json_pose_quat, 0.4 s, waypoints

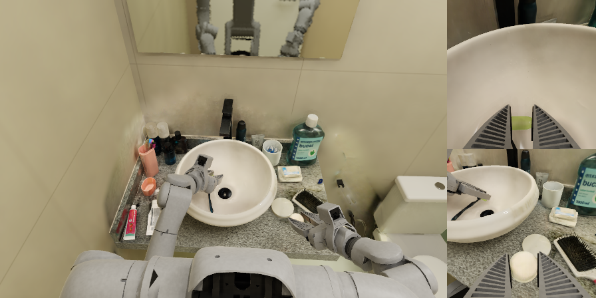R 374 -202 136, 68 38 -62, 49 -87 0, 42. L 588 80 73, 70 -30 -65, -40 -92 -1, 32. Camera -140 16 981, 69 3 -72, 5 -100 0
{"right": {"position": [0.374, -0.202, 0.136], "rotation": [0.109, -0.871, -0.227, -0.421], "gripper": 0.042}, "left": {"position": [0.588, 0.080, 0.073], "rotation": [0.082, 0.890, -0.186, 0.409], "gripper": 0.032}}

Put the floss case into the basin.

{"right": {"position": [0.417, -0.141, 0.199], "rotation": [0.155, -0.829, -0.297, -0.447], "gripper": 0.030}, "left": {"position": [0.580, 0.082, 0.087], "rotation": [0.080, 0.881, -0.178, 0.432], "gripper": 0.052}}
